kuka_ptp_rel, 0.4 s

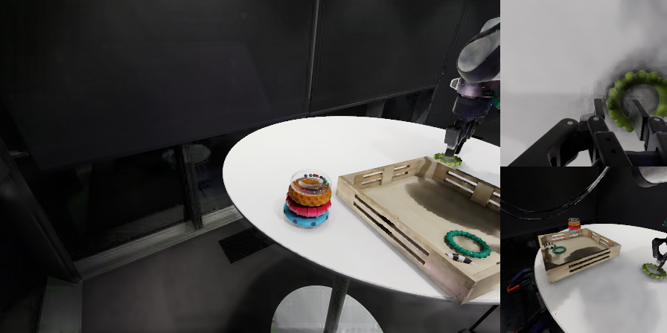R joints -18 25 -11 -112 5 136 -31, 545 -293 26, -1 0 -100, 0 100 0, 31. Camera 278 557 360, 77 -42 -48, -50 -86 -4

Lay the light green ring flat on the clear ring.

PTP_REL {A1 -0.16, A2 0.79, A3 0.12, A4 -0.15, A5 0.20, A6 0.93, A7 -0.19}
GRIP(31.3)
